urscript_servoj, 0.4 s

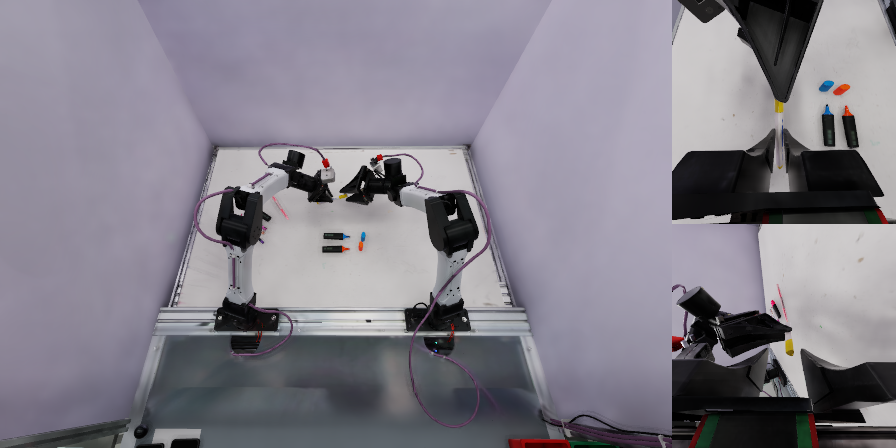R joints 18 117 72 10 -46 55, 419 -21 122, 32 86 -40, -1 -42 -91, 54. L joints -18 123 93 -31 56 57, 420 39 97, -1 -87 -50, -100 1 0, 12. Camera -170 9 975, 48 1 -88, 0 -100 -1
servoj([0.3056, 2.0376, 1.2634, 0.1736, -0.8021, 0.9626]) # right
rq_move(100) # right
servoj([-0.3086, 2.1514, 1.6166, -0.5428, 0.9744, 0.9996]) # left
rq_move(220) # left

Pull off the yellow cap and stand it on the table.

servoj([0.3162, 2.0810, 1.2736, 0.1923, -0.7772, 0.9630]) # right
rq_move(99) # right
servoj([-0.3079, 2.1566, 1.6207, -0.5473, 0.9669, 0.9868]) # left
rq_move(255) # left
